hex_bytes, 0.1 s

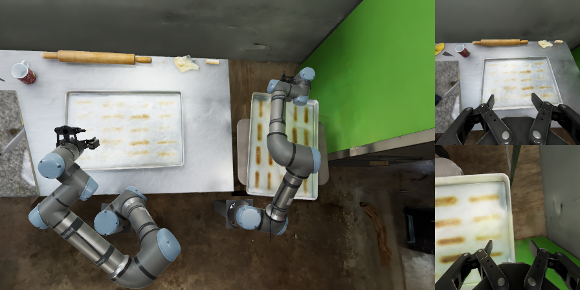R 660 1589 595, 2 100 2, 16 -2 99, 87. L -403 1214 206, 1 89 45, 100 -2 2, 88. Camera 1632, 14 98 16, 99 -14 0

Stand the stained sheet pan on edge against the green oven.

7E880382B7FD8077EF017800800800800800800000
